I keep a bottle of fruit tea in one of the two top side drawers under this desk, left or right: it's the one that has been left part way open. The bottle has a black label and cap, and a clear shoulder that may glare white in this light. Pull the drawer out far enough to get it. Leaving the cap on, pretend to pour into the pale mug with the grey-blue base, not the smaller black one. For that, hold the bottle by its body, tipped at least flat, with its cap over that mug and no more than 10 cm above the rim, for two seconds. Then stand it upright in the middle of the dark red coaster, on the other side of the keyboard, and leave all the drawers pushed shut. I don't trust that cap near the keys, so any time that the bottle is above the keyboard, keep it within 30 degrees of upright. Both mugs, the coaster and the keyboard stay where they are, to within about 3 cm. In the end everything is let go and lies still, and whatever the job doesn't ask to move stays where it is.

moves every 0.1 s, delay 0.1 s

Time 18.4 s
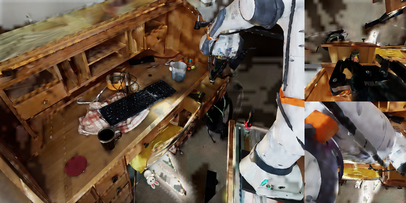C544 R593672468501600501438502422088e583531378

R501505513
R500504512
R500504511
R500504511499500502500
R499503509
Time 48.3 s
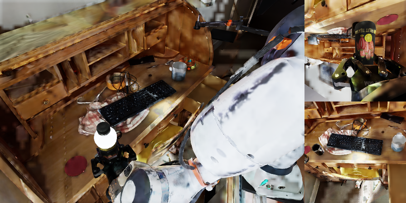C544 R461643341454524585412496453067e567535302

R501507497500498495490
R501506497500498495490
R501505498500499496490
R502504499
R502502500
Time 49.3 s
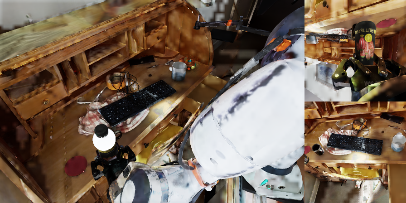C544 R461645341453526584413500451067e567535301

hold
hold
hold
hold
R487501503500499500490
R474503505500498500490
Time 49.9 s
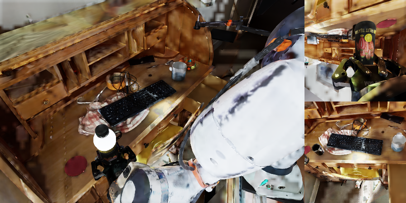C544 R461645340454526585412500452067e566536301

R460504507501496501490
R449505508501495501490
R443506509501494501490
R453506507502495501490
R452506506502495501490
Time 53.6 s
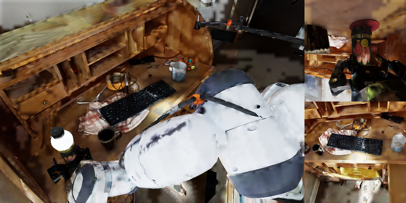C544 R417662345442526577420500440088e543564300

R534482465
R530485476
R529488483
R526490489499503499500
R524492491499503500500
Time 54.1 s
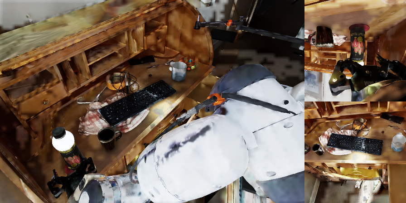C544 R424657332440525576422500438088e548558296

R523492492499503500500
R521493493499504500500
R519494494499504500500
R517495495499504500500
R516495496500503500500
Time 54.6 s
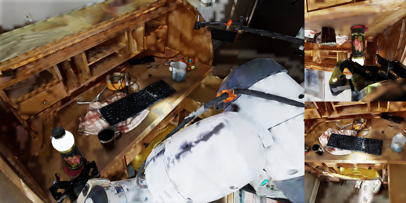C544 R429655328440526576422500438088e551555295

R516495497500503500500
R516495497500503500500
R514496499499503500500
R512496501499504500500
R511497503499504500500
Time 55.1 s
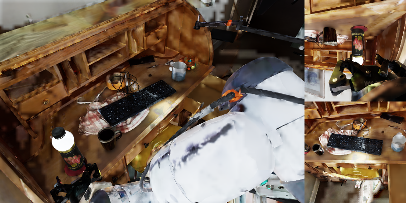C544 R431654325440525576422500438088e553553294

R510498504500504500500
R510498504500503500500
R510499503500503500500
R508498502
R505498501
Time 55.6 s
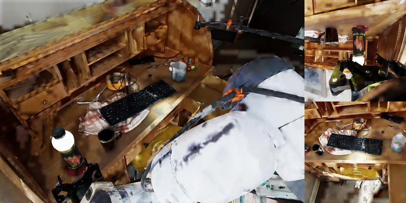C544 R432654326441526577421500439088e553553294

R502498501
R500499502
R499499502
hold
hold
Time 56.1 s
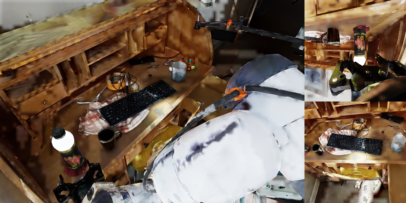C544 R433653326442526578420500440088e554552294

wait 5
R506499505496500497500
R512497510492500494500
R523493518486500490500
R532489525481500486500
R528489521484500487500
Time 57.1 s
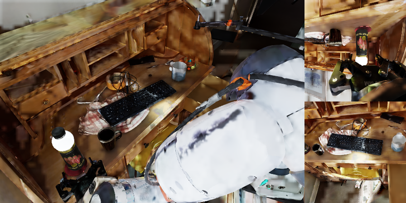C544 R436653329444532576419500441088e556548297

R532487523482500486500
R536487522480499486500
R530491516484499488500
R532490520483499488500
R534490522482499487500
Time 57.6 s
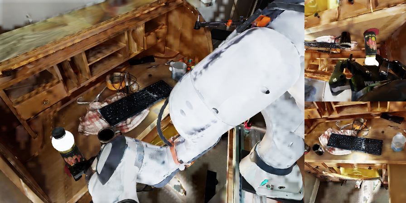C544 R446649338452555568419500442088e563533311

R528492518484499489500
R529490523484498489500
R531490526483498489500
R529492525485498490500
R529493529485498490500
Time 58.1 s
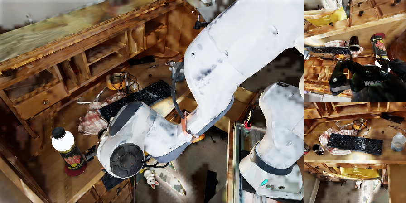C544 R457647347462574556418501443088e570525324

R529494531485497490500
R529496534485497490500
R528497537485497491500
R527498539486497491500
R526499539487497492500
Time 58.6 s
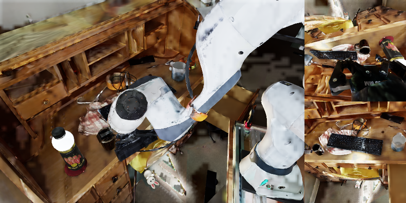C544 R468647360473587541419502442088e578521334

R518499529490497495500
R517500530491497495500
R518501532491497495500
R519502537490497494500
R515500532492497496500
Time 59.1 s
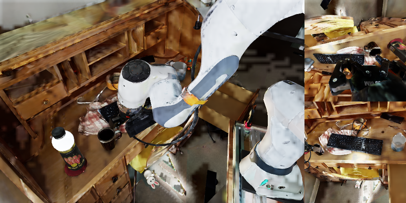C544 R477649372482594527420502441088e581520339

R515499534492497496500
R517500535492497495500
R521501539490497493500
R517500533493498494500
R516499535493498494500
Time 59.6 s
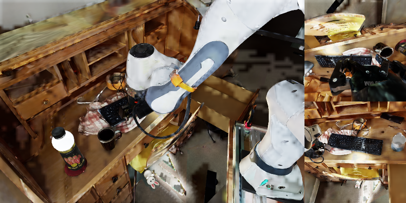C544 R485651385488598515421500439088e582520342

R516500536493498493500
R519501541492498493500
R513500536494498494500
R515502538495498494500
R517504538495498494500
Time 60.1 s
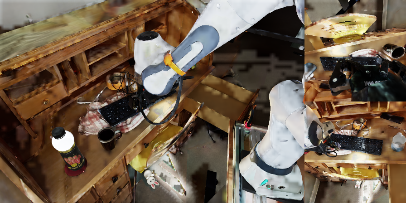C544 R494652396495600505422499437088e582520346

R521505541494498494500
R516504535495498495500
R518504536496499495500
R520504536496498495500
R524505539495498495500
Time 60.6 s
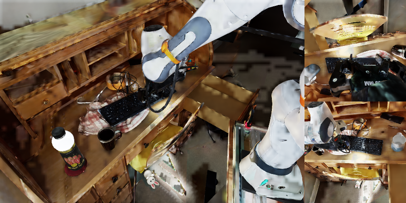C544 R503654406501600498423499436088e580521349

R519504534496499496500
R521504535497499496500
R523504534498499497500
R528505536497499497500
R522504531498499497500
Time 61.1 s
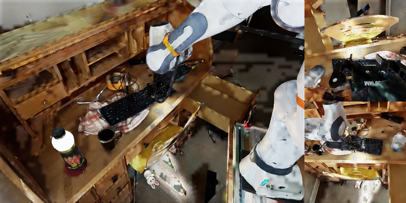C544 R513656416505600493424499435088e579522352

R525503532498499498500
R527503532
R532504533499499498500
R526503528
R529504527
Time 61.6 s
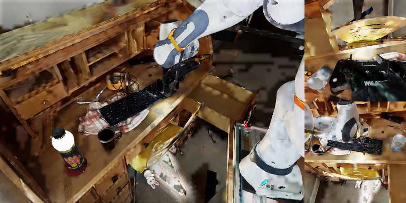C544 R525658426507599491425499434088e579523355

R532505526
R538506528500499500500
R531504524
R532504525502499501500
R532504526503499501500
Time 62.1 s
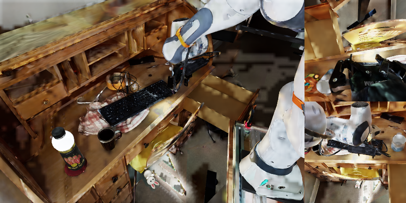C544 R538659433508599490425499434088e581523358

R536505528503499502500
R530504525503499502500
R533504525503499502500
R535504525504499502500
R539505526504499502500
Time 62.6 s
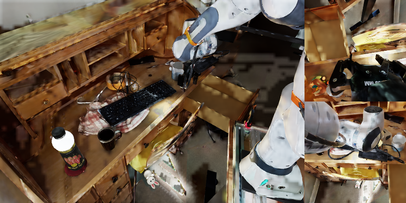C544 R550661439507599491426499433088e583523360

R532503522504499502500
R534503520504499502500
R536504518504499502500
R541504518504499503500
R533502516504499503500
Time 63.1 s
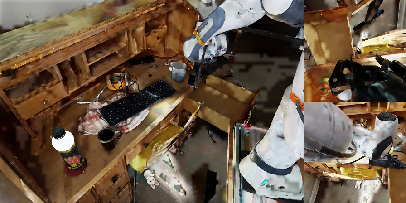C544 R564664444506600493426500432088e585523362

R536502514504499503500
R537502511504498503500
R542502509504498504500
R534500509504499504500
R536499506505499504500
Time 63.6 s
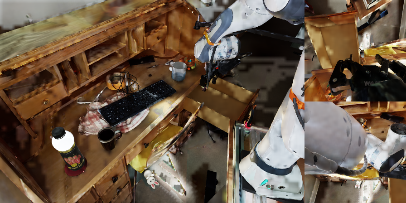C544 R579667446505600494427499431088e589522364

R537499504505499504500
R542500502506498504500
R534499502505499504500
R535499501505499504500
R537499501505498504500
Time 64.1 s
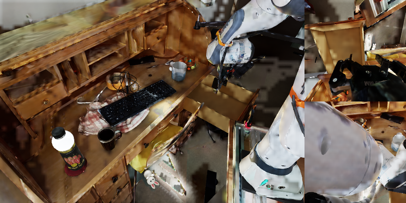C544 R594669445502600496428499431088e594521364

R542500500506498504500
R535499502506498503500
R537499501506499503500
R538499501506498503500
R544500500506498504500
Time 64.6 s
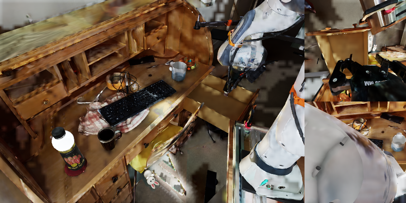C544 R607671442498600499429498429088e598521365

R537498502505499503500
R538498503505499503500
R539499503506498502500
R544500502507498502500
R537500503506498501500
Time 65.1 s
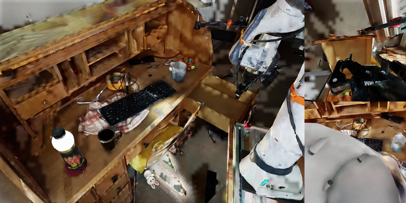C544 R621673438494600502430497428088e602521366

R539504503505498501500
R541508503505498501500
R546512503506498501500
R541511505504498499500
R540518507504497499500
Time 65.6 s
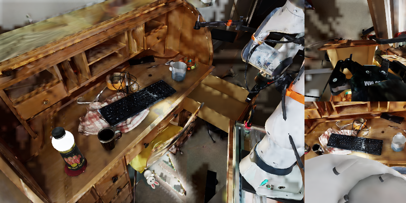C544 R634676435488599506431497427088e606522369

R537525509504497500500
R538533509505497501500
R533529509503497500500
R528535510503497501500
R522540512503497502500
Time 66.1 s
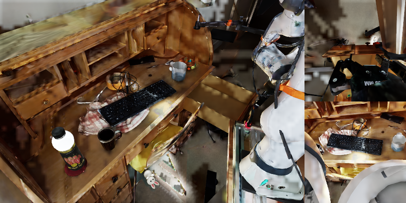C544 R646683433487598511433499426088e608527378

R520547513504497503500
R518541512503497503500
R515544515503497504500
R512547518504497505500
R509542520505497504500
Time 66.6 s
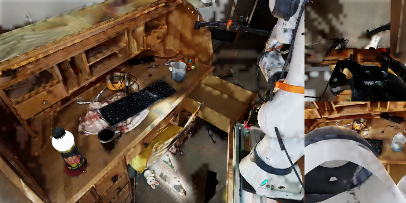C544 R650696433482597514435499424088e611536390

R498534525505498505500
R486524532506499505500
R475515539506499506500
R468509542507499506500
R472506538506499505500
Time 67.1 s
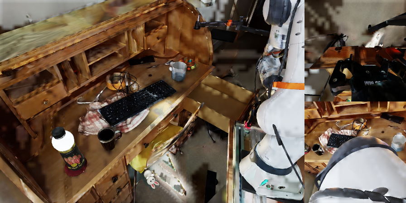C544 R645705440476595519436499423088e613544398

R472505537505500505500
R466504541506500506500
R461504545506500507500
R457504548506500507500
R456504549506500507500
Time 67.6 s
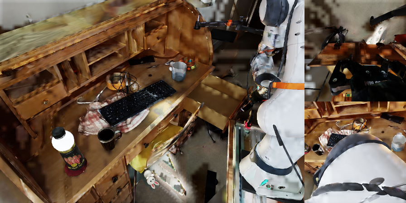C544 R635705449471593523437500422088e611545399

R455505549506500508500
R455505549506501508500
R455505548506501508500
R455505548505501508500
R467505538504501506500
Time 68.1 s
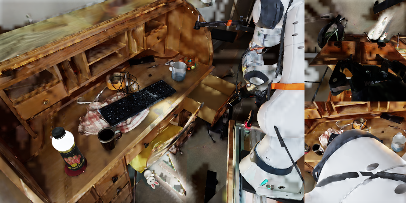C544 R620705461465589529437501422088e607547401

R466505538504501506500
R465505540504501507500
R460505543505501508500
R468505537504501506500
R466505538504501506500
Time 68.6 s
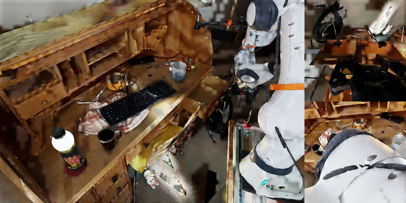C544 R609705470460586533437501422088e603550403

R463505540504501507500
R459505544504501508500
R467505537503501506500
R467505537503501506500
R468505535503501506500
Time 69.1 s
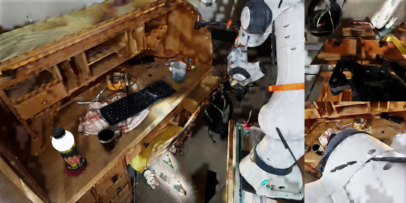C544 R598705480456582536438501422088e600553404

R469505534503502506500
R473505531503502505500
R476506528502501505500
R479506526502501504500
R481505524501501504500
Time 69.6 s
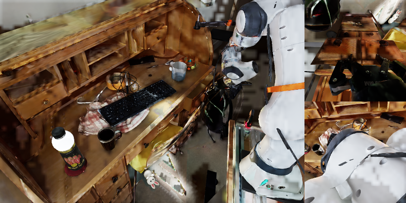C544 R590705486453580539438501422088e597556406

R483505522501502504500
R484505520501502504500
R485506519501501504500
R485506519501501504500
R485505519501501504500
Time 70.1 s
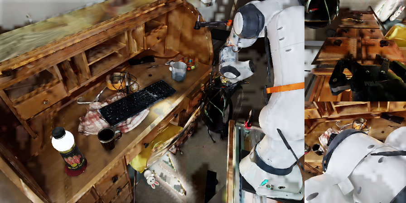C544 R586705490452578539438501422088e596557406

R487505517501501503500
R489505515500501503500
R491505513500502503500
R492505512500502503500
R493505511
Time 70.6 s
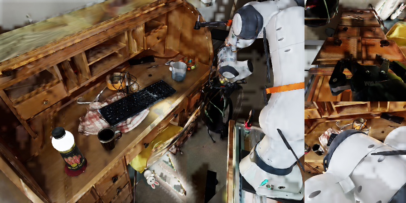C544 R585705491452578540438501422088e596558407

R493505511
R494505510
R495505507
R497504505
R499503503
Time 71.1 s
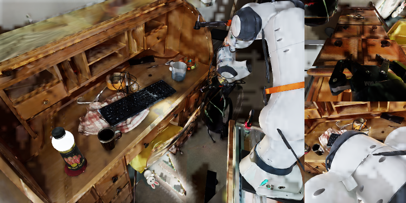C544 R583706493451577540437500422088e595560408

R499502502
hold
hold
R500498501
R500498501
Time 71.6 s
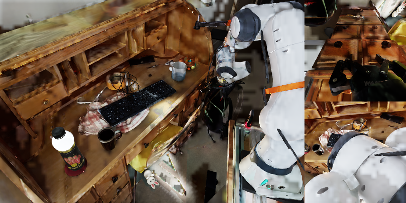C544 R583707494451577540437500423088e595561408

R500498501
R500498501
R498498503
R496498505
R495498505
R493499506
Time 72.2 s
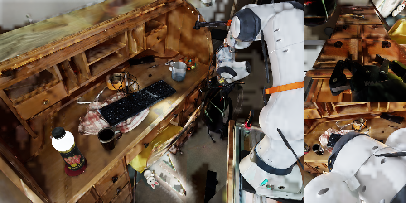C544 R582707494450577541436500423088e595561408

R492500506
R493500506
R492501506
R492501506
R493501505
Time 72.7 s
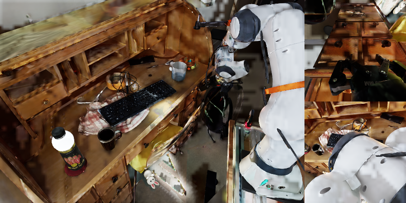C544 R580706496449576541436499423088e595561408

R492501506
R490501508
R488501509
R500500500500500500500
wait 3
R509491492
R518482485
R532469473
R544458460
R549453452
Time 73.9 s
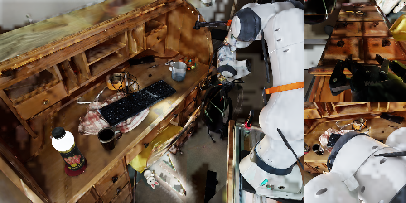C544 R584703496449575542435499424088e596559407

R548451447
R532463455499497499500
R517476463499496498500
R506488471499496498500e507480485
R502496476499495497500e504487490
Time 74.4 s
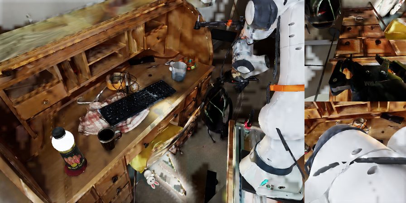C544 R597690488449574544433498426088e601547400

R502499480499495497500
R505499482500496497500
R505497486500497497500
R504496491
R503496496
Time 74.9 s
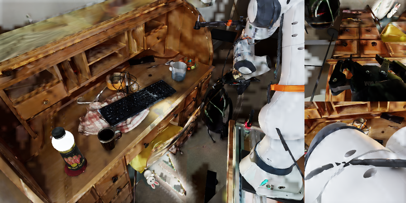C544 R597690483448575541436498423088e602545399

R502498499
hold
R500503501
R500503501
R500503502
